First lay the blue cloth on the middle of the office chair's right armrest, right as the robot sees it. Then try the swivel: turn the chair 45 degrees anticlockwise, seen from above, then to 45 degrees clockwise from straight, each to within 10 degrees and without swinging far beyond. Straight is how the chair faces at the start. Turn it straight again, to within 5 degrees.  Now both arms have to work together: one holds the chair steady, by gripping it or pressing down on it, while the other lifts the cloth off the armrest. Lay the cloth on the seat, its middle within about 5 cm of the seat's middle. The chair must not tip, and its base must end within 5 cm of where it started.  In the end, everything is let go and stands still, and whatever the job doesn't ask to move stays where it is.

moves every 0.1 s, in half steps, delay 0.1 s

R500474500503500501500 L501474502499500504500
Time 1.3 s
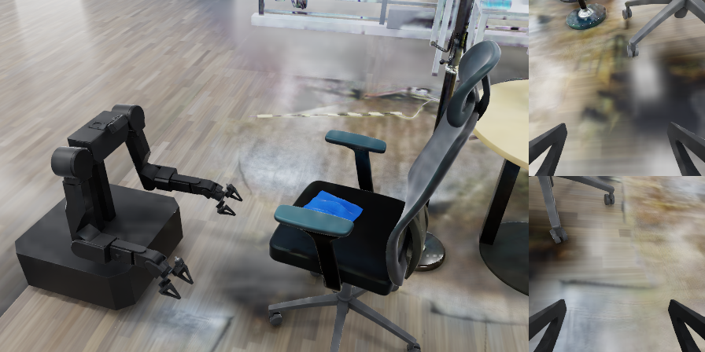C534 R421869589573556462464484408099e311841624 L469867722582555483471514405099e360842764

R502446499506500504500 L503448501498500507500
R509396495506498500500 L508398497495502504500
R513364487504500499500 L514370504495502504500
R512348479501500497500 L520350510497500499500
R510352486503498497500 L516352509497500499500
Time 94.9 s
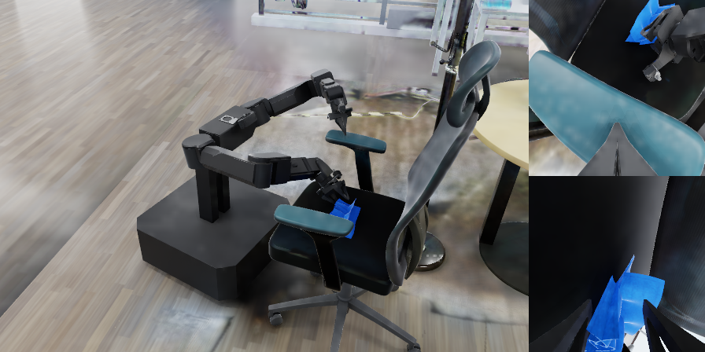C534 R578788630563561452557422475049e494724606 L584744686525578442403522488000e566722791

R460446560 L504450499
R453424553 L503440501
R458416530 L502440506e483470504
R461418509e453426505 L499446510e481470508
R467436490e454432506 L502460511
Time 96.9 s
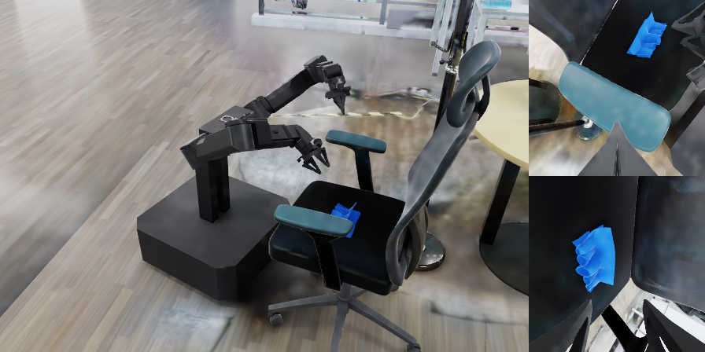C534 R559757640565561454557421476049e476694613 L581723692526577442403523488000e557709794

R495492496 L503498501
R495492496 L504498499
R495492496
R497494495
hold
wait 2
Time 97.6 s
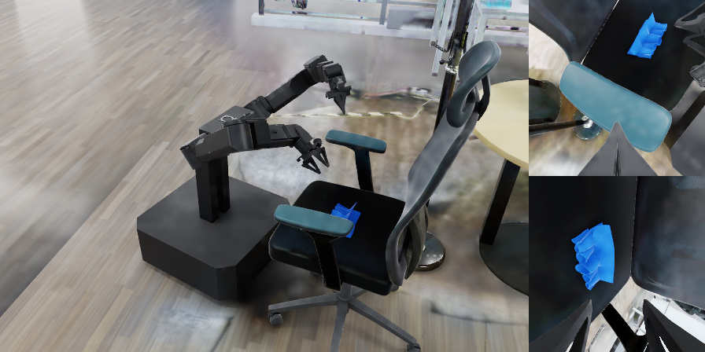C534 R558756639564561454557421475049e475694613 L582723692526577442403523487000e557709794

hold
hold
hold
hold
hold
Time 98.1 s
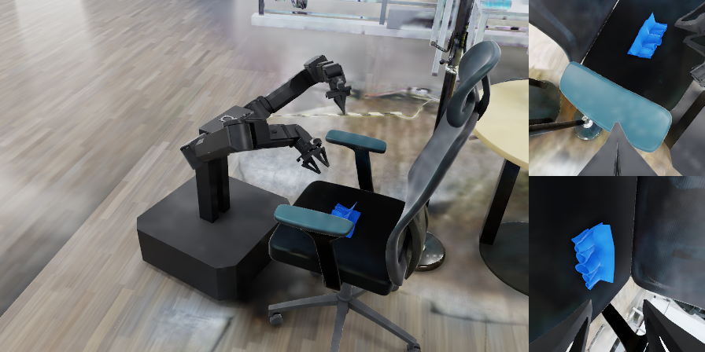C534 R558756639564561454557421475049e475694613 L582723691526577442403523487000e557709794

hold
hold
hold
hold
hold
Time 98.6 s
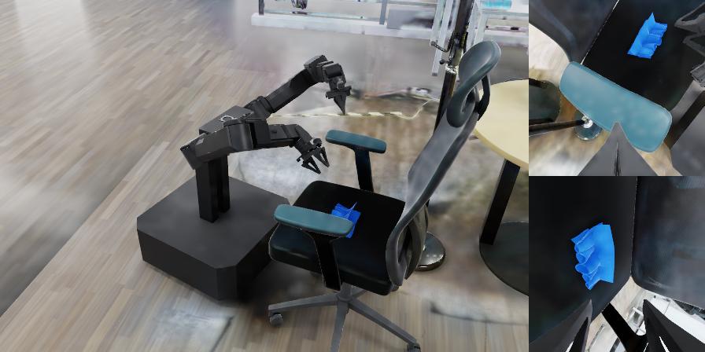C534 R558756639564561454557421475049e475694613 L582723691526577442403523487000e557709794

done
